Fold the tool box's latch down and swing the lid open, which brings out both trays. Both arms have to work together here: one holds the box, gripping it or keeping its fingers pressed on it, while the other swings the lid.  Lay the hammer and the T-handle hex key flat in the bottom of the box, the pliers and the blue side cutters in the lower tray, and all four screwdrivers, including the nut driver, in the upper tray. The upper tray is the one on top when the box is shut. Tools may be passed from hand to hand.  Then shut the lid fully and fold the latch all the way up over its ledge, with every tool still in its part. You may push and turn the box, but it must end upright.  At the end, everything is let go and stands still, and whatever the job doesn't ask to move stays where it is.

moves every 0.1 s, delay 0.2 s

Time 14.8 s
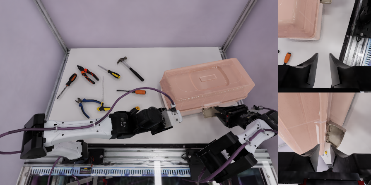C559 R592682333475558578518582445026 L526670312575556534527520406031

R497519511507501505500
R497519510507501504500
R496515514506500503500
R495512519506500502500
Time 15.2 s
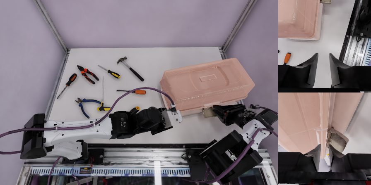C559 R592686337473551582514586451022 L526670312575556534527520406031

R495507516505500501500
R498504512504501501500
R500502507
R500503505
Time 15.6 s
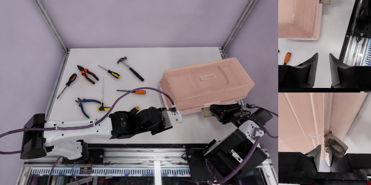C559 R590688341471547583513588454021 L526670312575556534527520406031

R499499504503501501500
R499495505505500501500
R499491505506500501505
R499488505507499501505
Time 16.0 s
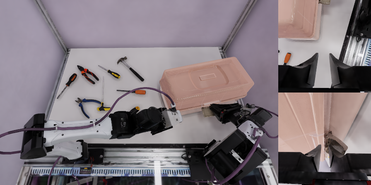C559 R591688341472547584511588455021 L526669312576556534527520406031

R498485505509499501506
R497482505510499501500
R497478506513499502500
R497476507514499502500
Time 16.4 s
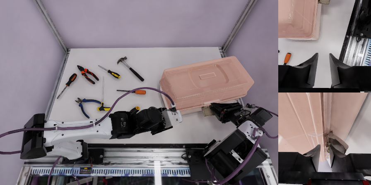C559 R591687342472544585510590457026 L526669312576556534527520406031

R496476508515498503500
R496476509515498503500
R497475509516498503500
R496475510516499503500
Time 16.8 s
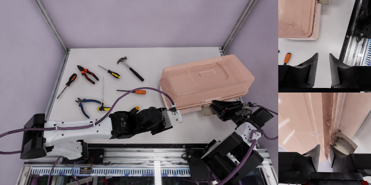C559 R590682344471535589507594466026 L526669312576556534527520406031

R496472511515499502500 L504502503501500501500
R496469512515499502500 L509504506502500501500
R496466513515498502500 L519507513504502501500
R496466514514499502500 L528510519506503502500
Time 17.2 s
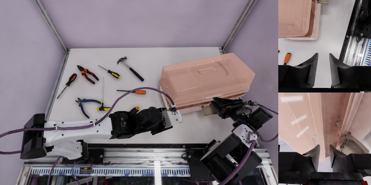C559 R590676347470523593503597476026 L527670312576556534527520406031

R496468515514500502500 L533511524508504502500
R496469516513500502500 L534511526509504501500
R497472517513501503500 L533508524509505500500
R499471518513503502500 L533506522508505500500
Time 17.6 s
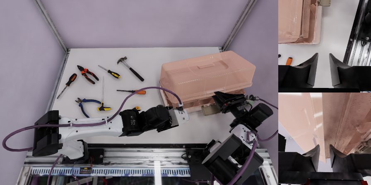C559 R588668351467512594501599488026 L535674318574557536525526407031

R501478514511504501500 L527503518507505500500
R502484509508505499500 L522501514506504500500
R504488505506505498500 L512501508504503500500
R505491504505506498500 L507500505503503500500
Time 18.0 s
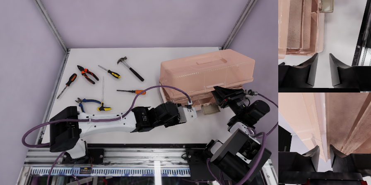C559 R587663354464504593497600494027 L543677324575555537522532408031

R505492504504506498500 L504500503
R505493504504506497500 L503500503
R505493504504505497500 L502501502
R505494503504505497500 L502502502
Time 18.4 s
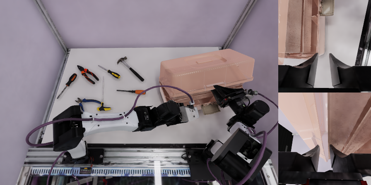C559 R587663354465503594496600495027 L544676324576554537521534408031

R504496503503504498500 L502502502
R503498502501503499500 L502502501
R502500502
R502501501
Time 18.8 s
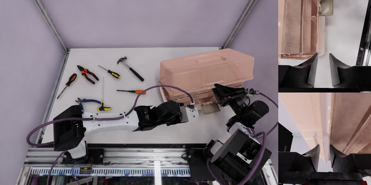C559 R587661355468501595499600499027 L544677325576554536520534408031

R500502500
R499503499
R498503499
R498503499
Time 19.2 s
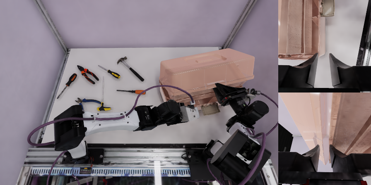C559 R588660355470500595499600500027 L545677325576554536520534408031

R498503499
R499503499
R499502499
R499502499
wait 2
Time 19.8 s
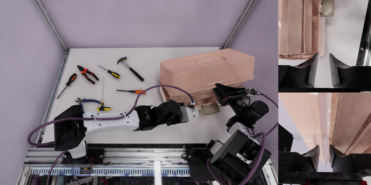C559 R588661355470501595498600498027 L545677325576554536520534408031

hold
hold
L504503505
L508507510
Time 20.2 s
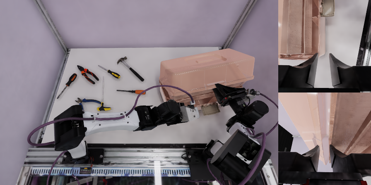C559 R588661355470501595498600498027 L545677325576554536520534408031

L516514519500499500500
L520521527
L520524527
L518523524499500500500
L513521516
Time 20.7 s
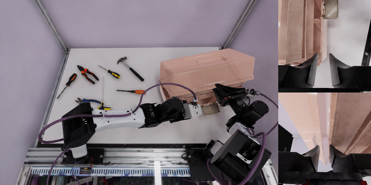C559 R588661355470501595498600498027 L550682332575554538521534408031

L512519511498501498500
L509517508498502497500
L507516507498501498500
L505510505
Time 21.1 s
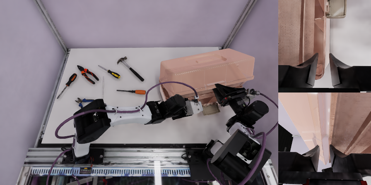C559 R588661355469501595499600498027 L553689336575555537521532408031

L503505502
L502501501
hold
L501500501499500499470
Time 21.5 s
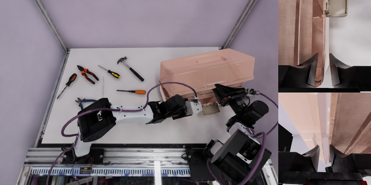C559 R588661355469501595499600498027 L554692337576555536521531407030

L500501501499500499470
L500501501499500500481
L500502500501501501493
L499502500501501501493
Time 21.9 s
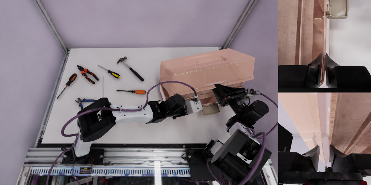C559 R588661355469501595499600498027 L555692338576554535522529407008

L500502500501501501493
R498489507503500501500 L500502499501500501493
R496479514507500502500 L500502498501498501493
R496472519510501503500 L500502497501497501493
R496467521513503503500 L500502497501496501493
R497464521514504504500 L500502497501496501493
R498460522516505506500 L501502495
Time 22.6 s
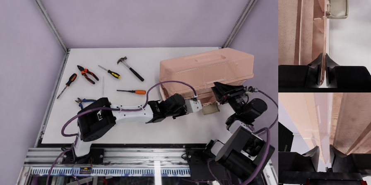C559 R586660359466498594498600502027 L554692339575554537525529408008

R497452527515506506495 L502502493
R497444532514507506495 L503502490
R498437536513508506494 L505502486500504501493
R499434539513509506500 L507502483499506500493
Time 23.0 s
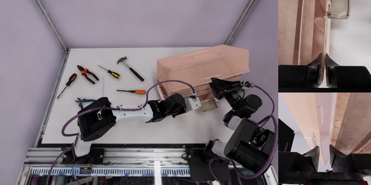C559 R583657365464494593498600505022 L552692342572554543531531410008

R500435542511511506500 L510502479498507500493
R502434545511513506500 L512501475498509499493
R504434547510515506494 L515501470497511499493
R506433549511517506494 L518501466497513499492
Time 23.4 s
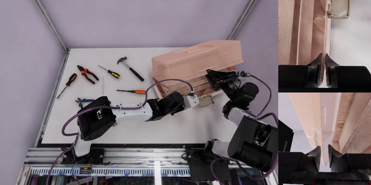C559 R578653373460497592499600503019 L550692346569554549536533413008

R509435548510518506491 L520501462496515498492
R513438546509519505495 L523502458496516498492
R517440546508521505494 L525502453495518498492
R519443547508522505500 L527502450494519498491
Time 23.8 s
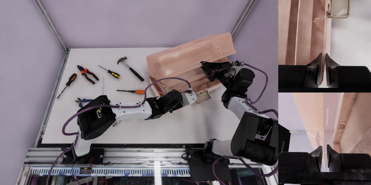C559 R572649383455504589502600496010 L547692351565553554541536416010

R520446551505523504500 L528501448494520498491
R520448556503524503500 L528501447493520498491
R521453560500525501490 L529502444493521498491
R523458563498526501490 L529502443493522498491
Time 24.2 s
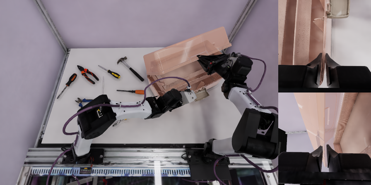C559 R568645390452512587506599489010 L547692353563553557543537418010

R525465564497527500490 L530502441492522498491
R527473566496528499490 L530502440492522498491
R528482568495528499491 L529502440492522498491
R529491568493528498491 L530502440492522498491
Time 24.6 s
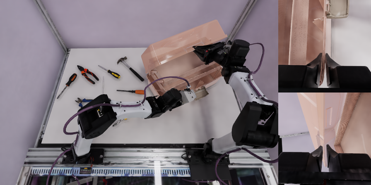C559 R563639399451524584511597479010 L547692353563552557543537418010

R532502567491528497491 L529502440492522498491
R536514561487527495491 L526502444493520499491
R538525556483527494491 L517503455494517500491
R537532552481525493491 L511503465495513501492
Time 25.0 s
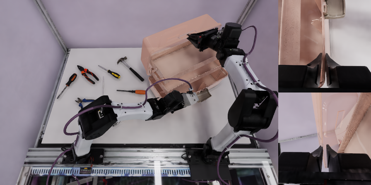C559 R558634414454529584513596474010 L551691347569552551537534414009

R533535546482523493491 L504503477496509502492
R526533538484519494490 L498503489497505502492
R519530531486515495490 L495503497498502503492
R515529529487513495490 L493503499499501503493
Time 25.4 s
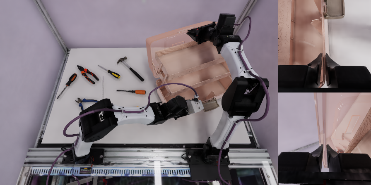C559 R562641427465544583515590459010 L556691338575552541528531409008

R516525523490513496490 L494503499499501503493
R518521517493513497490 L494503499499501503493
R522513505495513498525 L494503499
R524507497496512498525 L494503500
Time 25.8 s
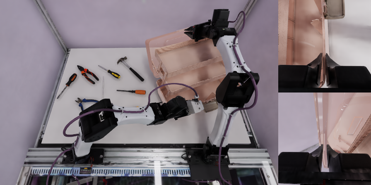C559 R560645432467551580518586452011 L556691338575552540528531409008

R524496492499511499522 L494503502
R519486486502508501500 L495503505
R515474481505506502500 L495503505
R512463483508505503500 L495502505
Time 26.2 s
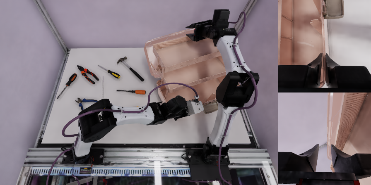C559 R563645433472551581516586451034 L556691337575553538525530408008

R509458488511504503500 L495503504
R507459491512504502500 L496502504
R505471493509503502500 L497502504
R505482495506503502500 L497502504
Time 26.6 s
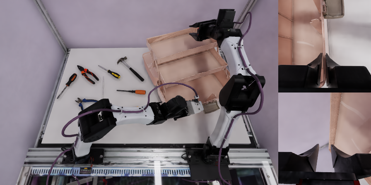C559 R566638429474547585513588455034 L555691337575554538525530408008

R505487497504503502500 L497502504
R505490496503503501500 L497502504
R505489496503502501500 L497502504
R505489496503502501500 L497502504
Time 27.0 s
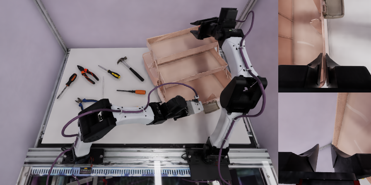C559 R566636429474545586512590457034 L555691337575554538525530408008

R504489496503502501500 L497502504
R503489497503502501500 L498502504
R501492498 L498502504
R501497500 L498502504
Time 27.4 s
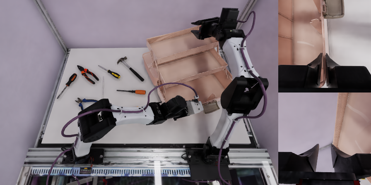C559 R567634428475543587511590459034 L555691337575554538525530408008

R501503501 L498502503
R501507502 L499502503
R500506501 L499502503
R500505501 L499502502
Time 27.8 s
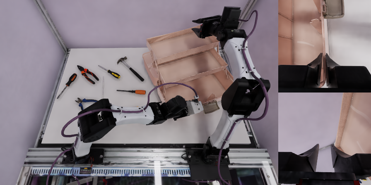C559 R567632428475541588510591461034 L555691337575554538525530408008

R500505501 L499502502
R500505501 L499502502
R500505501 L499502502
R500505501 L499502502
R500504501 L499502502
R500504501 L499502502
R500504501 L499501502
R500504501 L499502501
R500504501 L499502501
R500503501 L499502501
R500503501 L499502502
R500503501 L499502501
R500503501
R500503501
R500503501 L499501502
R500503501 L499501502
L499501501
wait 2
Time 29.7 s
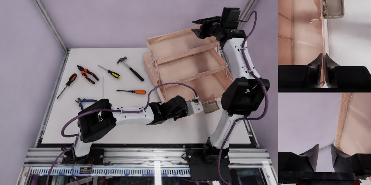C559 R567633428475542587510591460034 L555691337575554538525530408008

R500498500 L499501501
R500498500 L499501502
R500498500 L499501501
hold
R500498500
hold
L499501501500499500525
L499501501500499500525
L500501501499499500522
L513489495496501493500
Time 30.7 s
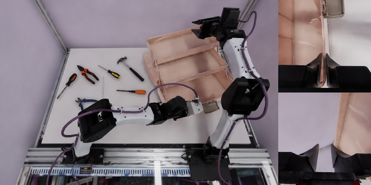C559 R567634428475542587510591459034 L552695338571557541524535409030

L519482494495502489500
L519482494495502489500
L518482496496501489500
R500498500 L515474495496500490500
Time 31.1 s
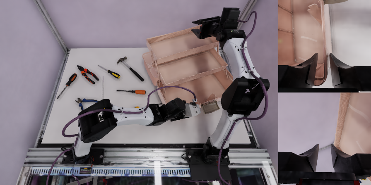C559 R567634428475542587510591459034 L551696338569559541524536410032

L511467495496499491500
L504459494496497494500
L496453492495496496500
L492442490497496495500
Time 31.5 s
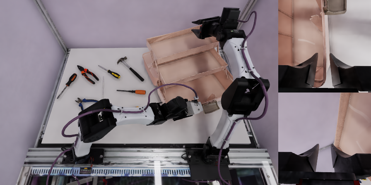C559 R567634428475542587510591459034 L554692337573556540527530409032

L490433488499496492500
R493500494499497495500 L485430488500497491500
R487501489499495491500 L481433487500498491500
R469506474497487479500 L459451495496497496500
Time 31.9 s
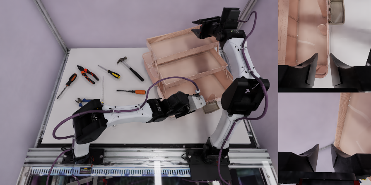C559 R567633428475542587510591459034 L554677335575552540532525409032

R454510460495481470500 L439467504491496502500
R439513441495470460500 L415484510486494507500
R434513426495462454500 L397499514482491511500
R443514418497457451500 L389510509481489512508
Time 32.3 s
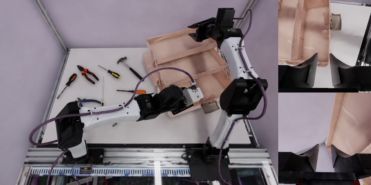C559 R557640422472553580536583457034 L543660335578548541536519409032

R453515416498453451500 L390513501481488512508
R462522419498450452525 L392513497482485510506
R467527421498448454525 L393512498483482509500
R470531425498445457519 L393513500485478507500
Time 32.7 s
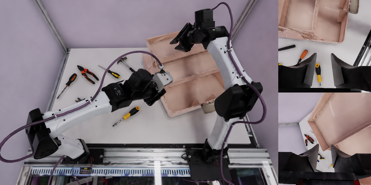C559 R539644403466567566577560478037 L515658342569557544548510413039

R472530428498443460500 L393515501487475506500
R473530434499441463500 L394515501489472504500
R474532440499440465500 L396514501490470503500
R471536447498438467500 L400512499492468502500
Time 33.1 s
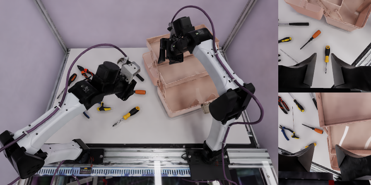C559 R526653383465582545593526525058 L484655347556562556569504427039

R469543452497437468500 L405512496493467501500
R466547455497437469500 L419514491494471500500
R465548455497436471500 L431514489495474500500
R461547456498435474500 L453514488495482500500
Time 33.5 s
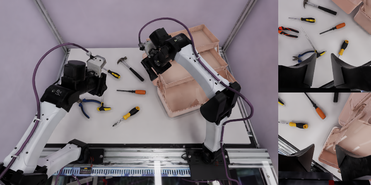C559 R514662368469592525566501575058 L452653352532562572591502458039

R457547457498435476500 L469515489494488500500
R456550457498437478500 L485516489494495500500
R456553457498439479500 L493516490494498500500
R464548461498447481500 L498515490494500500500
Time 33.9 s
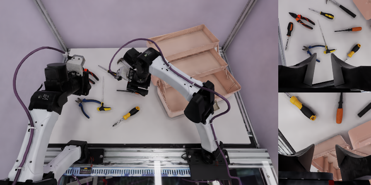C559 R496679354483598507500493600058 L436652352516561578598501479039

R470541466499455484500 L499515490495500500500
R482527476499467488500 L499515490495500500500
R491517482499476490500 L499515490495500500500
R500508489499486493500 L499513492495501500500
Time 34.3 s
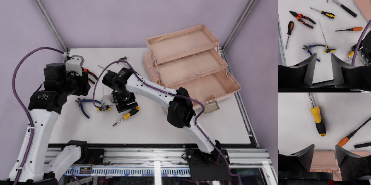C559 R482694344495600502452496588058 L436653351516561577598501480039

R505504491498492494500 L499508495497501500500
R509503492498496494500 L499504497
R509503491497498494500 L500502499
R509503491497499495500
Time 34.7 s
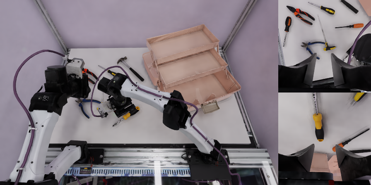C559 R480695343496600502443496582058 L435656349516564575598499480039

R509503491497499495500
R508504491498499495500
R506504492498499496500
R505504494498500497500
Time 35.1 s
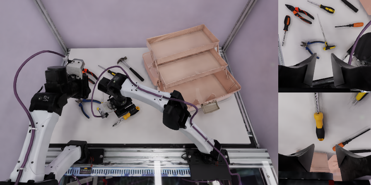C559 R481695343498600502442497582058 L435656349516565574598499479039

R504504496
R504504499
R502503500
R501502500
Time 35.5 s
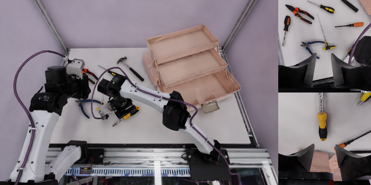C559 R481695341500600501442499581058 L435656349516565574598499479039

hold
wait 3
R499508500
R499515498
R498527497500499501500
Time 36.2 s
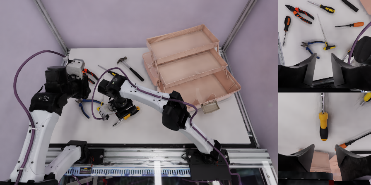C559 R482696341501600500442501581059 L435656349516565574598499479039

R495532497
R490527499503499505500
R486519501504499507500
R483512503504499508500
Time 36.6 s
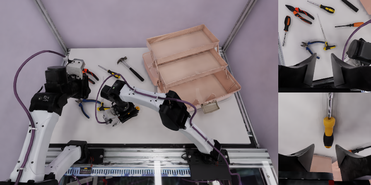C559 R486708339508600496442508581059 L435656349516565574598499479039

R484510503504499508500
R487507503503500507500
R489506502503500505500
R489503502502500505500
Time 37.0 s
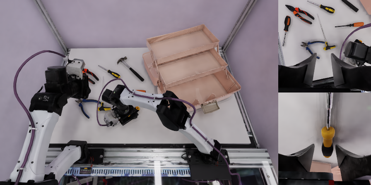C559 R485713339505600498441505581059 L435656349516565574598499479039

R490503501502500504500
R493503500502500503500
R494502499
R495502499
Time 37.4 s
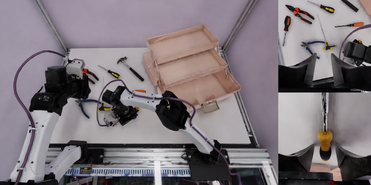C559 R483715340503600499441502581059 L435656349516565574598499479039

R496502498
R496502498
R496501498
R496501498
R496501498
R497501498
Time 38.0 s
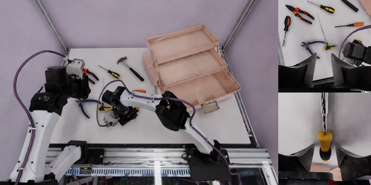C559 R483715340503600500442502581059 L435656349516565575598500479039

R497501498
R497501498
R497501498
R497501498
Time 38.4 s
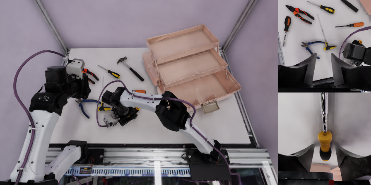C559 R483715340503600501442501581059 L435656349516564575598500479039

R497501498498499502476
R497501498498499502476
R498501497498499501460
R500501496498499500463
